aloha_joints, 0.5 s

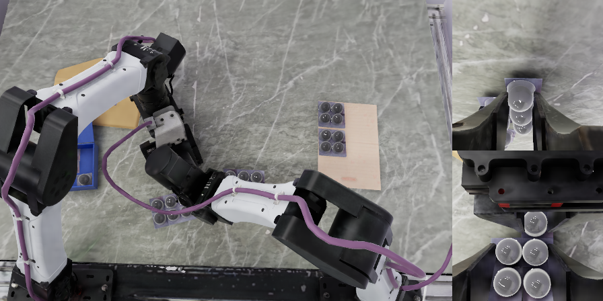R joints 64 121 65 19 29 19, 292 115 32, 75 41 -51, 48 -88 0, 50. L joints -25 123 89 -58 0 -54, 328 120 27, -1 0 -100, 49 -87 0, 23. Camera 15 -10 833, 33 0 -94, 3 -100 1
[-0.431, 2.143, 1.550, -1.004, -0.002, -0.951, 0.27, 1.110, 2.104, 1.132, 0.334, 0.508, 0.337, 0.58]

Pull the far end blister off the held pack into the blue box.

[-0.396, 2.184, 1.628, -1.041, -0.006, -0.913, 0.19, 1.110, 2.102, 1.131, 0.335, 0.509, 0.339, 0.52]
